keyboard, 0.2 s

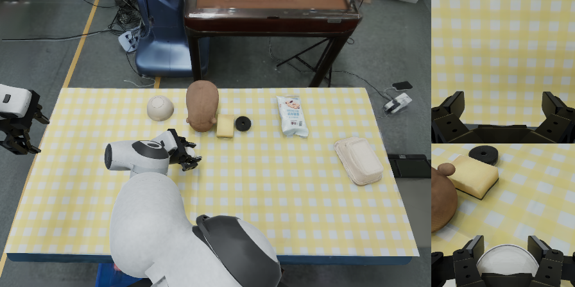R -80 805 312, 64 70 31, 44 0 -90, 50. L -506 595 281, 0 100 0, 2 0 -100, 85. Camera 867, 0 92 40, 100 0 0

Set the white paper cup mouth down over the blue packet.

R> r1 z3 L> x1
